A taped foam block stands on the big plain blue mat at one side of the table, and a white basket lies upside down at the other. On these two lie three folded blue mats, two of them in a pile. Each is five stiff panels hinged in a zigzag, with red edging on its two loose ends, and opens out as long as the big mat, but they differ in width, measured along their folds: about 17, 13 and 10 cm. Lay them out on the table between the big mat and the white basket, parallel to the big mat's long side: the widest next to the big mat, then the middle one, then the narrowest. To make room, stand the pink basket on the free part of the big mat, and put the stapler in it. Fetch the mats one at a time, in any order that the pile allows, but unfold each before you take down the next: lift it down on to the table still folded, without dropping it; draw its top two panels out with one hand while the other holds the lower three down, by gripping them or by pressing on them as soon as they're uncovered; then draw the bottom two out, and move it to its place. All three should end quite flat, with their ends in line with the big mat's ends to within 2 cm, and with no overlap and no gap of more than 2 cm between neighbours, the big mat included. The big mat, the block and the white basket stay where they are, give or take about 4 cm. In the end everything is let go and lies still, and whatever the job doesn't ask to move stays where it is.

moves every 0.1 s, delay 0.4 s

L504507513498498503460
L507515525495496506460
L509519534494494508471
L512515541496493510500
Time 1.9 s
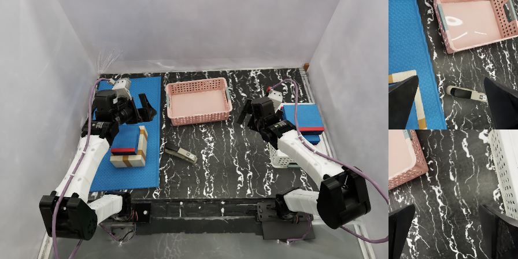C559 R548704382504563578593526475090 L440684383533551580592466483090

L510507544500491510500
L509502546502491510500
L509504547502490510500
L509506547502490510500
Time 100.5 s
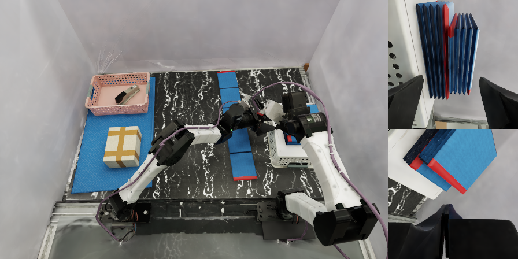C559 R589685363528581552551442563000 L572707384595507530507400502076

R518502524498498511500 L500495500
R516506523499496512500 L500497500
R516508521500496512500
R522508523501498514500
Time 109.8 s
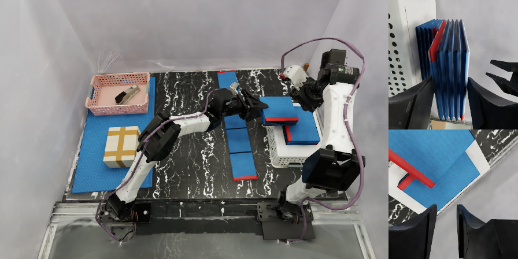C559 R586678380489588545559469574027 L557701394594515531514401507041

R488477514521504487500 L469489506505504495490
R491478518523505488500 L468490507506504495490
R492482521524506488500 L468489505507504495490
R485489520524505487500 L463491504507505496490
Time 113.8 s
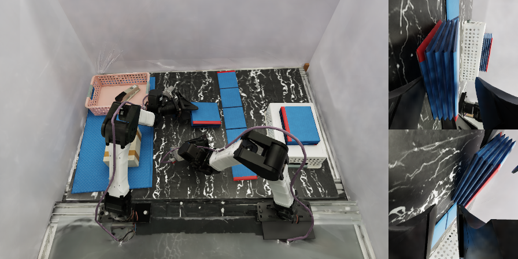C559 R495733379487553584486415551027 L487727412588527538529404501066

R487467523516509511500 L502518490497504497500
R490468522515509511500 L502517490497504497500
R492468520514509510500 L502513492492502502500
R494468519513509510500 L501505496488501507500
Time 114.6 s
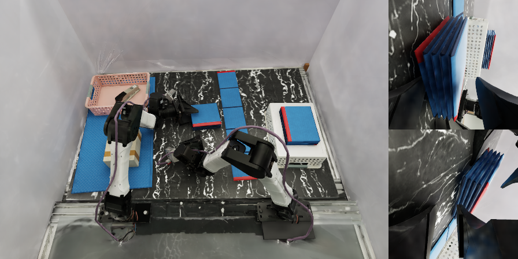C559 R490736381485549586485413547027 L488731411590528535528404504066

R501475514510508508500 L500494500499499504500
R505483510508507505500 L500493501500499504500
R506490506505505502500 L500493501500498504500
R504494503503503501500 L501494501500498503500
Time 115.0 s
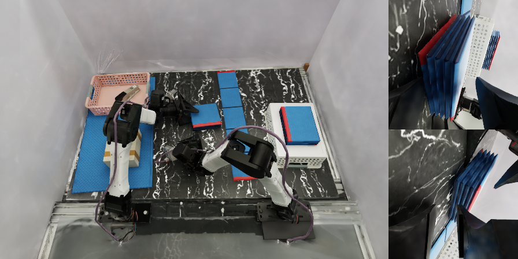C559 R488733383484545588490411544027 L488732410589534531532406512066

R502498502 L501494502
L500494503
L500493503
L500493503
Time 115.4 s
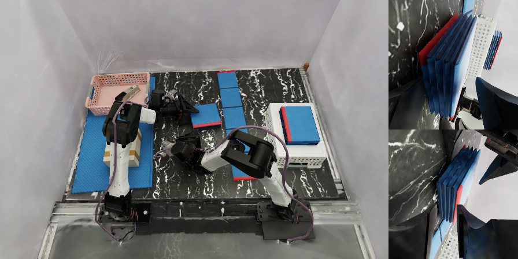C559 R488729385486538591496408538027 L488732410587538531535407513066

L500494503
L501494503
L501495503
L500495503
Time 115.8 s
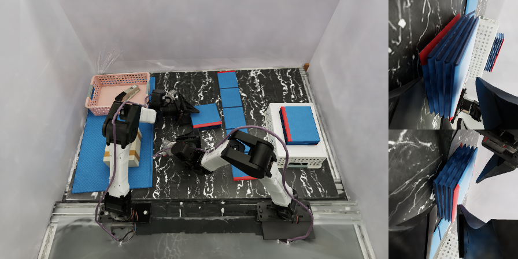C559 R488728385487537592497407537027 L488732410586539532536408515066

L500496503
L500496503
L501496502
L500497502
L500498501
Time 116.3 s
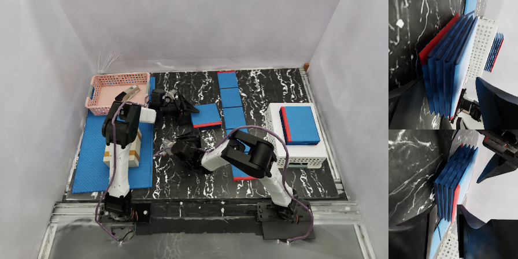C559 R488728385487537592497407537027 L488732410586539532536408514066

hold
hold
hold
hold
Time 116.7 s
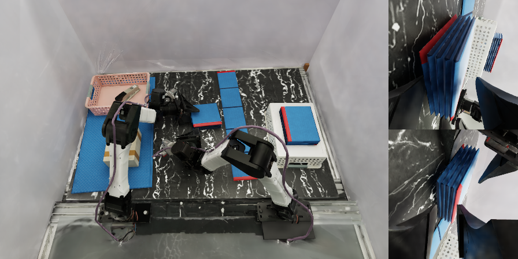C559 R488728385487537592497407537027 L488731411587538533536407512066

hold
hold
hold
hold
L493499498
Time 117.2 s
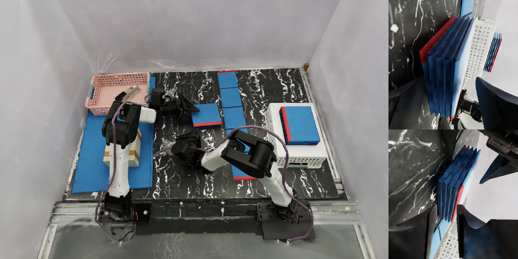C559 R488728385487538592496407538027 L488731411587538533536407512066

L486498498
L481497497
L475498496
L471496494
L471494491497501502500
L471492488496502502500
L472491486496502502500
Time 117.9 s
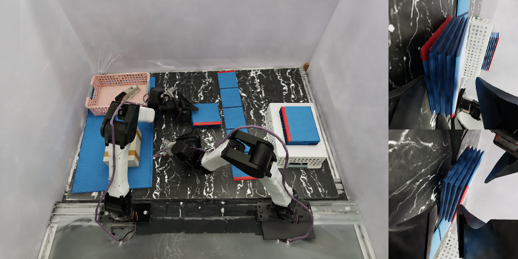C559 R488729385487538592496408538027 L485727412587536533534407510066

L482498488497498508460
L491506491498493514460
L497517496500488519460
L496529500500483523472
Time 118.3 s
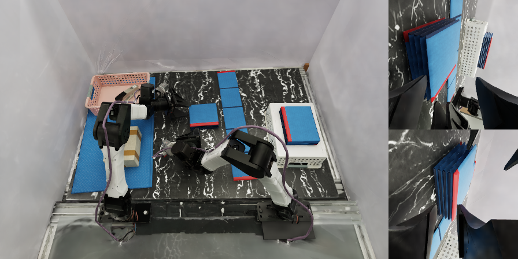C559 R488729385487538592496408538027 L477720413587534535534406508066

L496535499498486519477
L491540501496487517491
L487539502496489514500
L486537502496490512500
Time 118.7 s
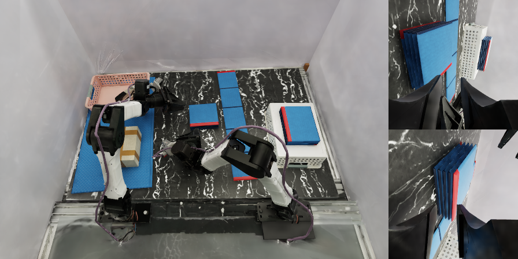C559 R488729385487538592496408538027 L475715413581540544542409506009

L487535500496491511500
L489534499497491511500
L490533499497492511500
L491531499498493510500
